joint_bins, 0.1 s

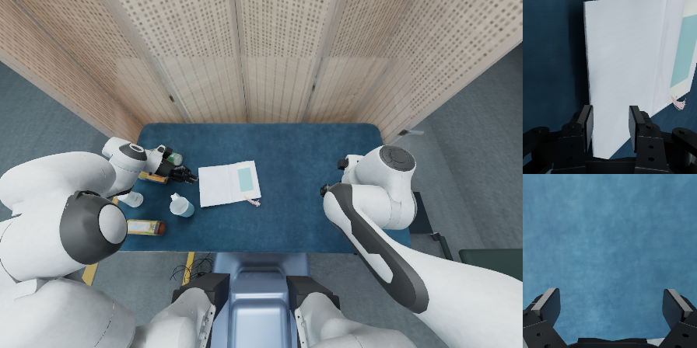R joints 10 -16 -17 -149 -7 133 -39, 419 -293 216, 0 0 -100, -12 -99 0, 80. L joints 15 32 8 -110 -43 108 -2, 522 325 79, -11 -69 -72, 16 -73 67, 30. Camera 239 -21 870, 38 2 -93, 4 -100 0

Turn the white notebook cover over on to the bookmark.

128 128 128 128 128 128 128 239 128 131 127 128 127 130 130 89
